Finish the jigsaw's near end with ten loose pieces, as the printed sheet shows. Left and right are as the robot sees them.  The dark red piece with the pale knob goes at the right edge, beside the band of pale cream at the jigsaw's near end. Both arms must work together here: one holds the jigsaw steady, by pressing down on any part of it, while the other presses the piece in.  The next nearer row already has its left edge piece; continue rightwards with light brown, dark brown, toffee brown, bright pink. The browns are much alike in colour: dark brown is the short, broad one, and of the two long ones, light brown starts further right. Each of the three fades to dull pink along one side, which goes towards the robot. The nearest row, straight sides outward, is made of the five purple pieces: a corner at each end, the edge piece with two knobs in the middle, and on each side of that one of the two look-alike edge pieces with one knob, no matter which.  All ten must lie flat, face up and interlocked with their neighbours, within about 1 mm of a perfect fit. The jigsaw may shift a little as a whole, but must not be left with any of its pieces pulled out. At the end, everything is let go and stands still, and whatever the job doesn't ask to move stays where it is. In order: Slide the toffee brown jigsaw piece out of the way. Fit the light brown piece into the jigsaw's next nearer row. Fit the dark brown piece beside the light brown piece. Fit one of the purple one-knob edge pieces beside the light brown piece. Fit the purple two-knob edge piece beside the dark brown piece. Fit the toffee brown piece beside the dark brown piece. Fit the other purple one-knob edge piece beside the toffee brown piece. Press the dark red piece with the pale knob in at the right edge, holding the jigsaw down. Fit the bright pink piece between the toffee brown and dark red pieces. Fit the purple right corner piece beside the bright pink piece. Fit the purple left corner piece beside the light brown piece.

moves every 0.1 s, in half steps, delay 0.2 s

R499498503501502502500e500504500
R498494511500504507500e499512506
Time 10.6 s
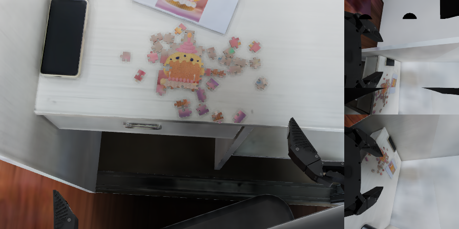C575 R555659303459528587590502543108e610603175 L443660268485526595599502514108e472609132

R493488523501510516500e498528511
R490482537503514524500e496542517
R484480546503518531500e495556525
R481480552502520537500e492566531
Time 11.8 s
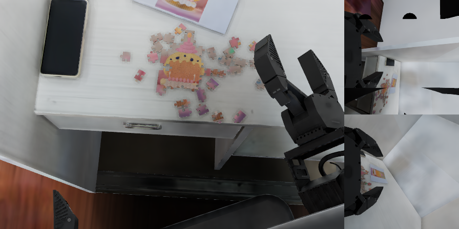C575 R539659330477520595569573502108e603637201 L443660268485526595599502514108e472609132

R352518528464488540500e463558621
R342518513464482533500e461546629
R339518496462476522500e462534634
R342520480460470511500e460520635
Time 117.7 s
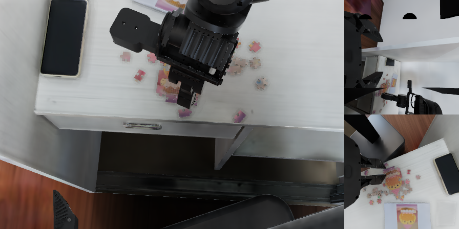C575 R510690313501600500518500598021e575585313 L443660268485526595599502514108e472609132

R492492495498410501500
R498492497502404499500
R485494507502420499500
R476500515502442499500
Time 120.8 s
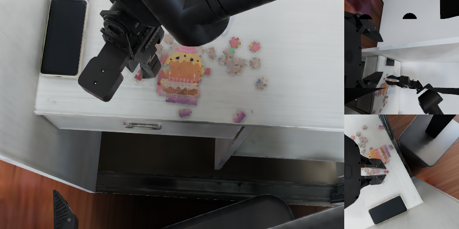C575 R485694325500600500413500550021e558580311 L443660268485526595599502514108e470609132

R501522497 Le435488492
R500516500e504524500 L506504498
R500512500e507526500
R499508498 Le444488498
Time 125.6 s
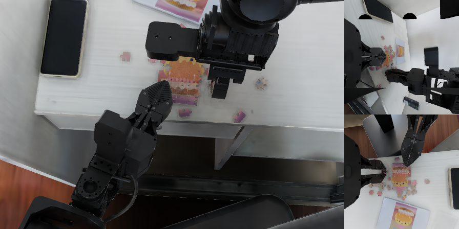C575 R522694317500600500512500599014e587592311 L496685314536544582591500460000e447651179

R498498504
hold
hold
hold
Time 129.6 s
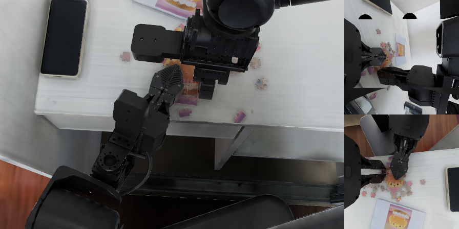C575 R517697318500600500512500599014e580589312 L502694325537542583591500459000e446654192

L497512495
L497512495
L497512495
L497512495
L497512495
L497512495
L497512495
L497512495
L497512495
L497512495
L497512495
L497512495
L497512495
L497512495
L497512495
L497512495
L497512495
L497512495
L497512495
R500500500500500500514 L497512495
R500500500500500500505 L497512495
L497512495
L497512495
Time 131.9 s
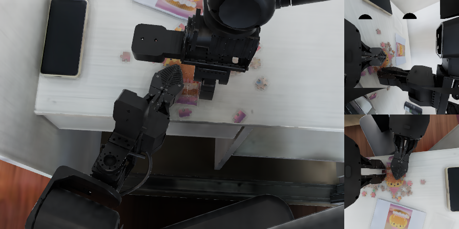C575 R517697318500600500512500599021e581589312 L502694325537542583591500459000e446654192

L497512495
L497512495
R500496500 L497512495
R500492500 L497512495
R498494501500498500488 L497512495
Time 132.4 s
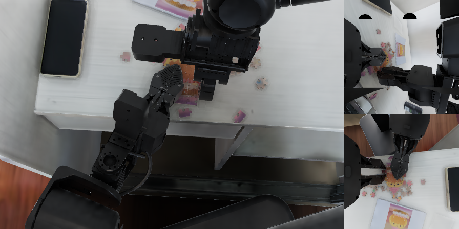C575 R517697318500600500513500599019e581589312 L502694325537542583591500459000e446654192

R497496499500498500488 L497512495
R497502499500500500491 L497512495
R497508502 L497512495
R499512498 L497512495
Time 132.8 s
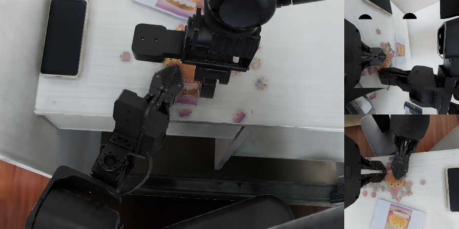C575 R517696317500600500512500599006e581589312 L502694325537542583591500459000e446654192

R503512493 L497512495
R503508493 L497512495
R503508493 L497512495
R503508493 L497512495
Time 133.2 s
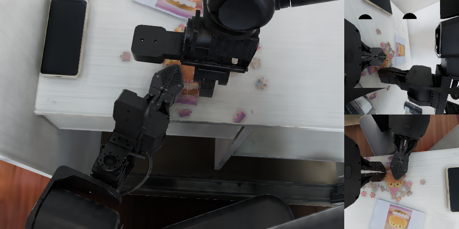C575 R517698318500600501512499599005e580589312 L502694325537542583591500459000e446654192

R502504496 L497512495
R501502497 L497512495
R502502496 L497512495
R502502496 L497512495
R502504496 L497512495
R502504496 L497512495
R502502496e496492500 L497512495
R502502496e496492500 L497512495
R502504496 L497512495
R502504496 L497512495
R502502496 L497512495
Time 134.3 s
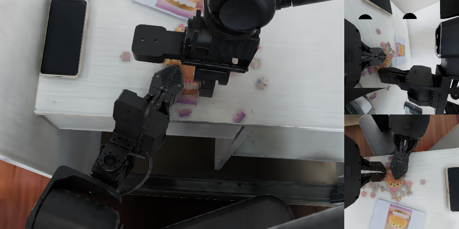C575 R517698318500600501512499599005e580588312 L502694325537542583591500459000e446654192

R502502496 L497512495
R502504496 L497512495
R501504497 L497512495
R501502497 L497512495
R502502496 L497512495
R502502496 L497512495
R494492509 L499504498
R489482519 L501496502
R489460519500516500519 L502486506
R491442513501534502519 L502476511
R493462512501544502515 L491460487
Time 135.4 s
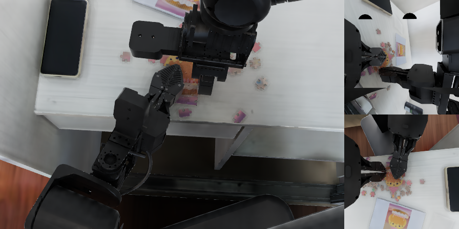C575 R516693319501600499520501598013e580587312 L502694325536544582591500459000e445654191

R496486512503550501506 L481446462
R500498507502548499500 L474452452
R504502502500548500500 L470456453503496498540
R502500503500550500500 L462458451506490498540
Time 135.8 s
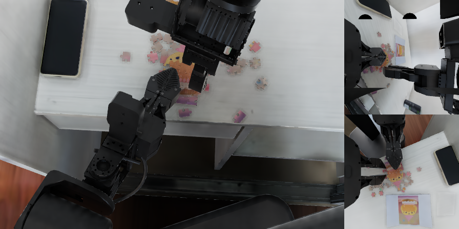C575 R515689319500600500548500588023e582587312 L499688319536544582591500459000e442652186

R504502502500548500500 L462462451506488498540
R490502506500538500500 L462466451506486498524
R479504511500528500500 L455466453507482500512
R472502516501526502500 L457470451507482500505
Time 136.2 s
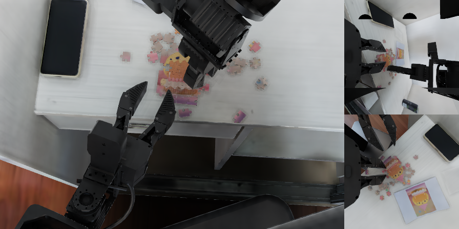C575 R514690320500600499576500565023e584589312 L489681307528541587595501469047e439646172

R461502520501526502500 L457468451506482498500
R452504526500528500500 L454470451506482498500
R448502526500526500500 L455468453509482499500
R449504528502526499500 L454472451507482500500
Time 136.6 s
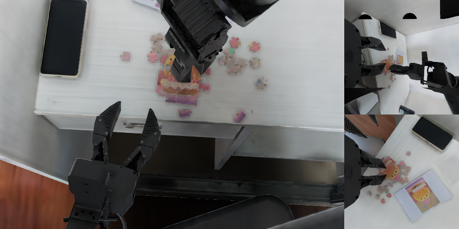C575 R507691324500600499586500551023e580592312 L482676299518538591598502480050e439639160

R447504529503528501500 L453472449506482498500
R448504526501526502500 L454470454506482498500
R457502522500526500500 L454472454507482500500
R465500520500528500500 L454470451507482500500
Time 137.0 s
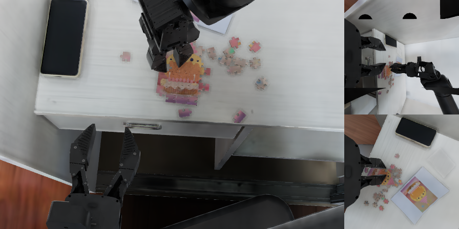C575 R497692329500600500595500532023e571594311 L471671287504533594600503495050e440628148

R472500516501524502500 L459474455506484498500
R482500509501516502500e491520494 L474480474504490500500
R492498503500506500500e498518494 L477484479504492500500
R496498500 L475478480504490500500
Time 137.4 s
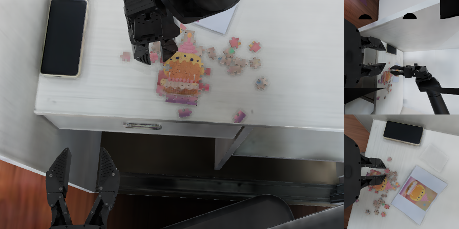C575 R492693331500600500598500518023e567597310 L464668279495530595600502504050e441620141

R498496504 L477484479503490501500
R498496504 L480482484504492500500
R498496504 L482486487504494500500
R498496504 L485488491504494500500
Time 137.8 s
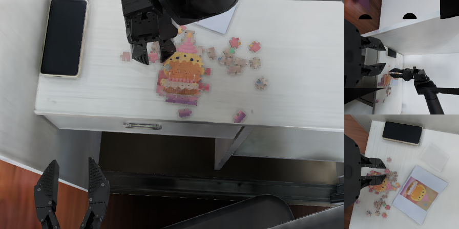C575 R492693331500600499598500518023e567598310 L461666276490529595600502510050e442616138

R499498503 L487490491
L487490491503496501500
L487490491503496501500
L488490493503496501500
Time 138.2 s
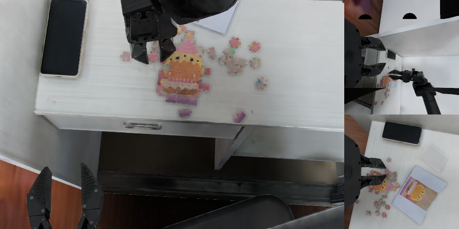C575 R492693331500600500598500518023e566599310 L458664273487527595599502513050e443613137

Re502510496 L492492498e511496495
Re502510496 L494492502e511500495
R501502497 L497492502
L498492504
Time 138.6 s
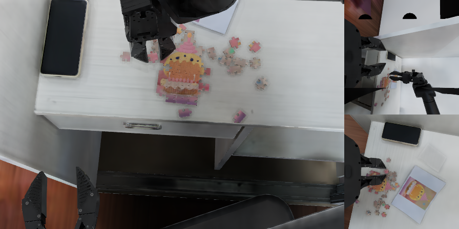C575 R492692331500600500598500518023e567599310 L457664272486527595599503514050e444612136

L499492503
L499490503
L499492503
L498496501
hold
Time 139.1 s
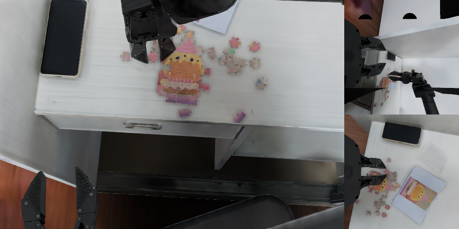C575 R492692332500600500598500518023e567599310 L457664272486527595599502514050e445612136

hold
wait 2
R499510498500494500485
R498518497500490500485
R497520495500494500489
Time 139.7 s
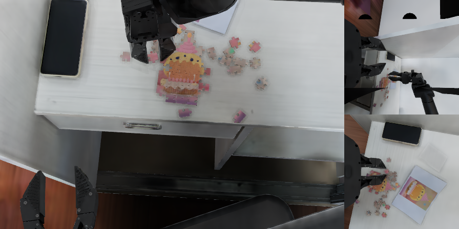C575 R492693332500600500598500519020e566600309 L457663272486526595599502514050e445612136

R498518497
R499514498
R498512497
R498508497
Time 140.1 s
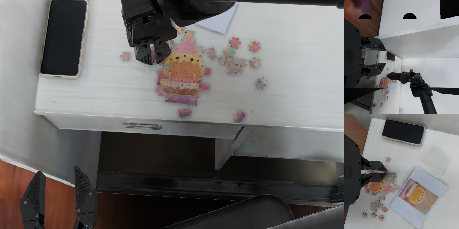C575 R492696332500600500598500522008e565601309 L457663272486526595599502514050e445612136

R498506497
R501506497
R501508494
R499506491
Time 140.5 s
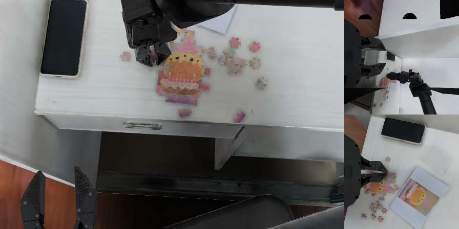C575 R492697332500600500598500522008e565601309 L457663272486526595599502514050e445612136

R498506485
R495506482
R494506480
R496506479
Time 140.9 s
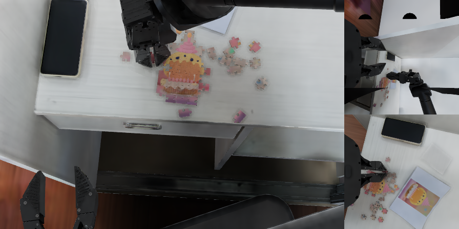C575 R491697331499600501598500521008e565602309 L457663272486526595599502514050e445612136

R495506477
R496506483
R498506489
R497496492
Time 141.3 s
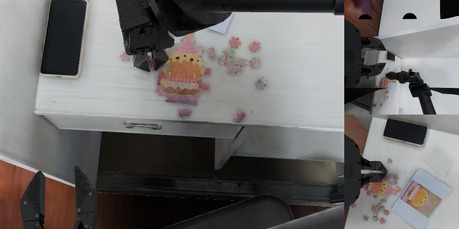C575 R490697329499600501598500521008e565602309 L457663272486526595599502514050e445612136

R494488494
R494478506500498500518
R496468519500498500518
R496478517500500500514
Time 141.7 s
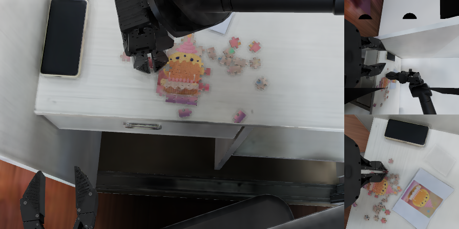C575 R490695329500600500597500522016e565601309 L457663272486526595599502514050e445612136

R495490508501500502506
hold
hold
hold
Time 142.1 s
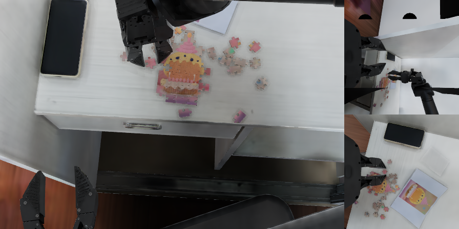C575 R490693330500600500597500522025e565600309 L457663272486526595599502514050e445612136

hold
R499510498500498500500
R499520498500494500500
R502524496
R502522496
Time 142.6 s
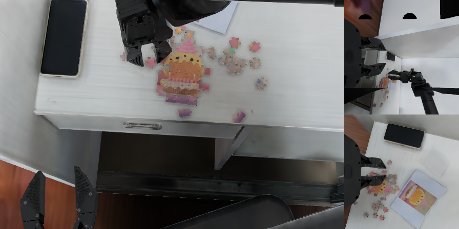C575 R490695330499600500597501525025e564600309 L457663272486526595599502514050e445612136

R502516499
R502514496
R501510497
R501508497
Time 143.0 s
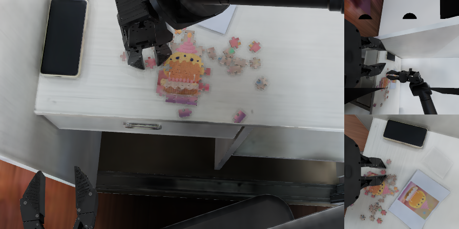C575 R490698330499600500597501525025e563601309 L457663272486526595599502514050e445612136

R502504499500500500490
R502504496499500498490
R502504496499500498492
R501504497
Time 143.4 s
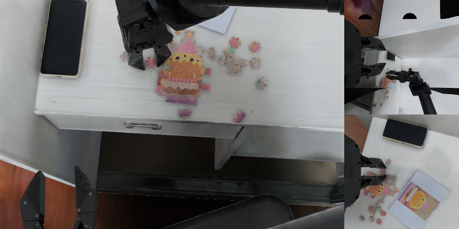C575 R490698331500600500597500525019e563601308 L457663272486526595599502514050e445612136

R501504497
R501504497
R501504497500500500506
R501504497
